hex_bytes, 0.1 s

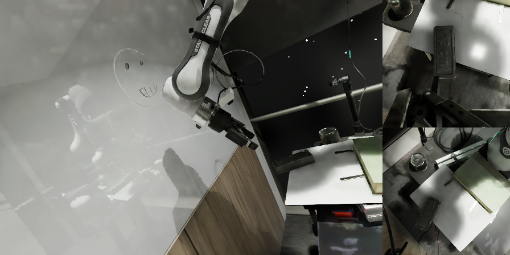R 116 244 591, 55 83 -10, -22 3 -97, 88. Camera 445, -9 18 98, 90 43 0

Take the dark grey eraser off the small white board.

7D27988BD7F086D7E5018
